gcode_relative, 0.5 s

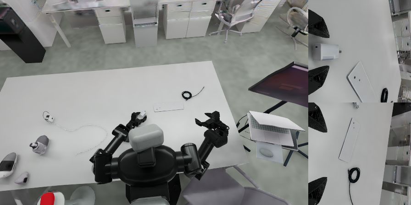R 375 -436 230, 74 34 -58, 39 -92 -3, 92. L 529 36 23, 71 -49 -50, -57 -82 0, 61. Camera -107 -37 1415, 48 -3 -88, -9 -100 -2

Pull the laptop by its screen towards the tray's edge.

T2 G91 G1 X-24.5 Y16.8 Z56.7 A0.0 B0.0 C0.0 S62.4
